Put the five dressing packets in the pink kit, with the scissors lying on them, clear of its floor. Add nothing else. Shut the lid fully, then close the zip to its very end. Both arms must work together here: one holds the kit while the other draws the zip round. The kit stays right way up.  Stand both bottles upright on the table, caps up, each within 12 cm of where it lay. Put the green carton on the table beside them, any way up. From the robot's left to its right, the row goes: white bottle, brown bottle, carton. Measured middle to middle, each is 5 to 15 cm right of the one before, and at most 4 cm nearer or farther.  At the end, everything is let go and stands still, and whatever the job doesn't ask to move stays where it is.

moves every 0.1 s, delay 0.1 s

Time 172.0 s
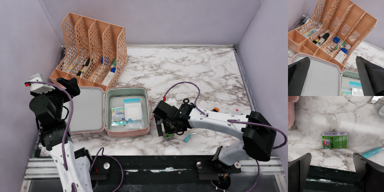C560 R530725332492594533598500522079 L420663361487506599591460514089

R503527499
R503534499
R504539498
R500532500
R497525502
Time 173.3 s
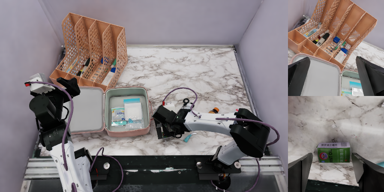C560 R530737333492594533598501522071 L420663361487506599591460514089

R504508497499500499488
R502505498500500499488
R501502499500500500488
R500500500500500500488
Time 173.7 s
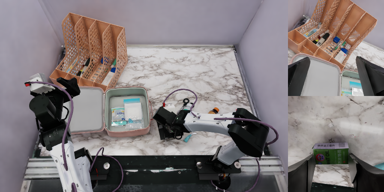C560 R531739332493594532598500522056 L420663361487506599591460514089

R500500500500500500488
R500500500500500500494
R500500500500500500494
R499488500501500501494
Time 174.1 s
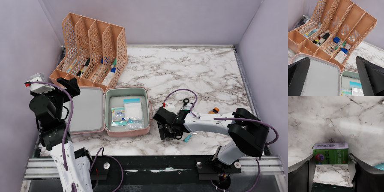C560 R531739332493594532598500522056 L420663361487506599591460514089

R499475500501500501504
R500465500
R499456501501500501500
R497463502
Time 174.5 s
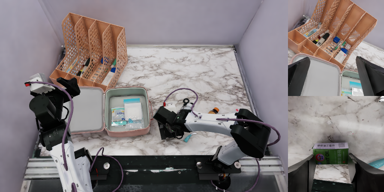C560 R531734332493594532598500522056 L420663361487506599591460514089

R500475500
R504487498
R504490498
R501489499
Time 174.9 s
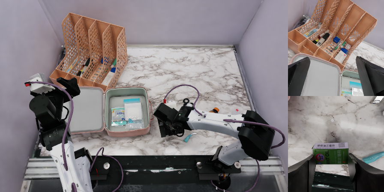C560 R531730332493594532598500522056 L420663361487506599591460514089

R499489500
R498489501
R497490502
R498494501
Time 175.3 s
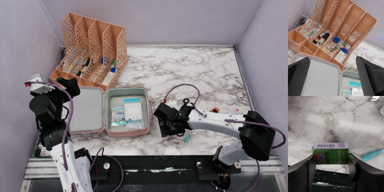C560 R531728332493594532598500522056 L420663361487506599591460514089

hold
hold
hold
hold
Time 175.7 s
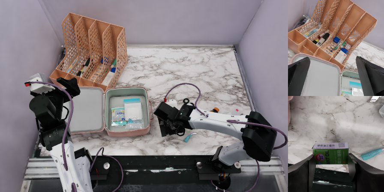C560 R531727332492594532597500522056 L420663361487506599591460514089

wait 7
R511494507500498500500
R523488514499496500500
R533481519499495500500
R541482518496493499500
R542487513493489497500
R540493509491487495500
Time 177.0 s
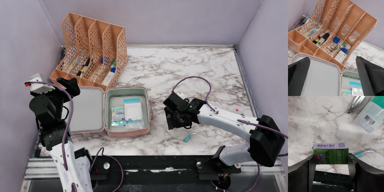C560 R542722341493594533598500521056 L420663361487506599591460514089

R539496509491486496500
R538494510491486497500
R536494511492486499500
R536493512493486500500
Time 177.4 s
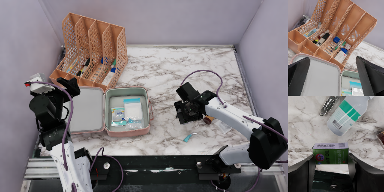C560 R556721346497596526596496526056 L420663361487506599591460514089

R535495513494485501500
R533497511494486502500
R533499513495485502500
R533500514495485503500
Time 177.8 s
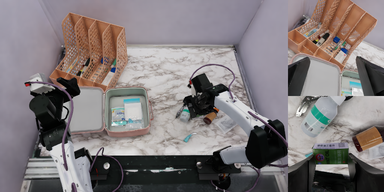C560 R568719352496597524594496532056 L420663361487506599591460514089

R532501514495485504500
R532501515496486505500
R532501516497485505500
R530501516498486506500
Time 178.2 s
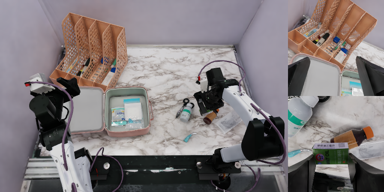C560 R581719357494598521592497539056 L420663361487506599591460514089

R531501517499486506500
R531501517500486507500
R531501518501486507500
R531503518502486507500
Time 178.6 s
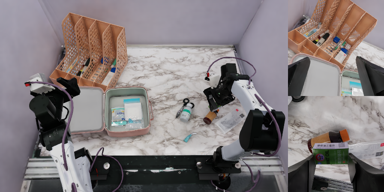C560 R594719363492598521589498545056 L420663361487506599591460514089

R531505519503486507500
R531506519503486507500
R530512520504487507500
R529517521505487507500
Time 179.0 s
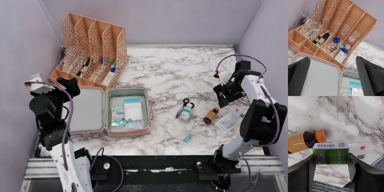C560 R606721369489597521586499551056 L420663361487506599591460514089

R519517517505489507500
R514520517506490507500
R510520518508491506500
R509520518508492506500
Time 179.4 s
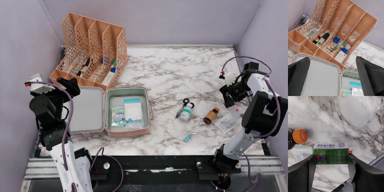C560 R614727372485597521582500557056 L420663361487506599591460514089

R507518515507494505500
R502518511505495505500
R497517507504496505500
R494517505503496506500
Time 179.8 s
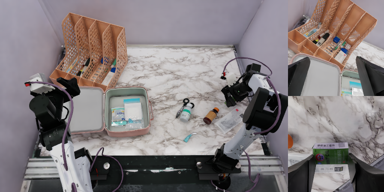C560 R617731375485596525581497559056 L420663361487506599591460514089

R493518501502497506500
R492519499501497507500
R492519497501498507500
R492518498501498507500
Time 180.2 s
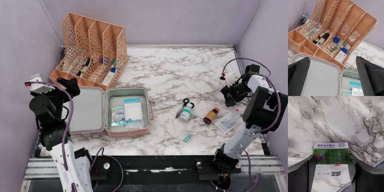C560 R617733376485595526580497560056 L420663361487506599591460514089

R492518497501498507500
R492515497501498506500
R492513497501498506500
R492510497501498506515
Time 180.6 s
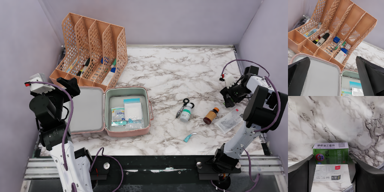C560 R617736376485595526580497560056 L420663361487506599591460514089

R492509497501498506515
R492509496500498506513
R491509496500498507500
R492508496500498506500
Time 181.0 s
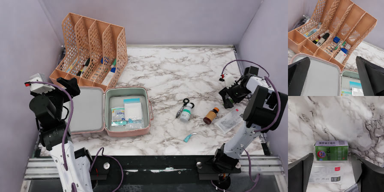C560 R617737376483595526580497560070 L420663361487506599591460514089

R494506498500499505500
R496503499
R498500501
hold
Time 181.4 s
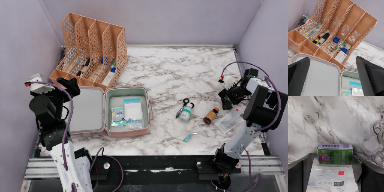C560 R615738376479594526579501561070 L420663361487506599591460514089

hold
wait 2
R501483500501501499500
R501467501
R498464498500505499500
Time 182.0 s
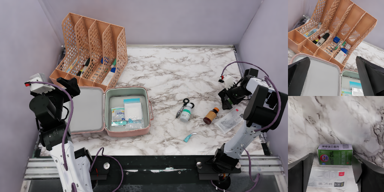C560 R615738375478594526579501561070 L420663361487506599591460514089

R497460498499509499500
R492465494497516499500
R488471490493522500500
R487478488491525500500
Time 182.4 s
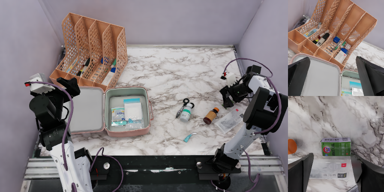C560 R614731374479594526584504553070 L420663361487506599591460514089

R486480488491525499500
R488480490492525498500
R489479490493525497500
R490480490494525497500
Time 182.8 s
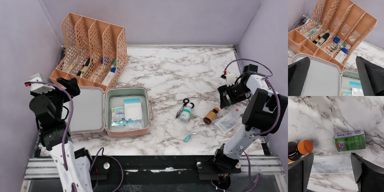C560 R609729371481596521593511534070 L420663361487506599591460514089

R490480490494525496500
R489481489494525496500
R488483487494525496500
R488484486494525496496
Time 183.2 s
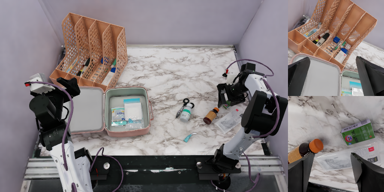C560 R606726369485597518598512514070 L420663361487506599591460514089

R489485484494526496500
R488487483493526496500
R488488483493526496500
R488488483494526496500
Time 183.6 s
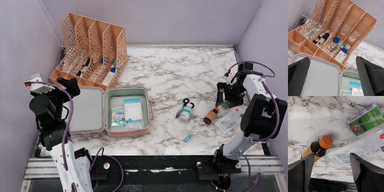C560 R602724366489598516599513492067 L420663361487506599591460514089

R488488483494526495500
R489487483495526495500
R489487483495526494500
R490488483496526494500
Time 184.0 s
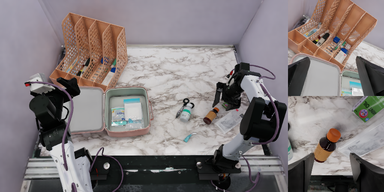C560 R597722363492599514595511471067 L420663361487506599591460514089

R490489483496526494500
R491490484496525494500
R493491485496523493500
R495492486496520493500
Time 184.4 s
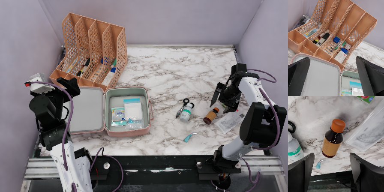C560 R594720360496599512587509452067 L420663361487506599591460514089

R496494486496518493500
R497495487496517494500
R497496486496517494500
R498496487496515494500
